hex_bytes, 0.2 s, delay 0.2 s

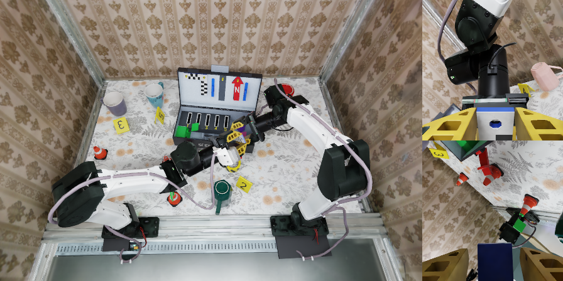R 82 702 434, -85 52 -11, 44 58 -69, 40. L 86 620 365, 88 -9 46, 42 59 -69, 27. Camera 901, -1 86 51, 100 1 0

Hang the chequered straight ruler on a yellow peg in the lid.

7FC81472B7EE7FB7F98FF8038097FC800800800CCA
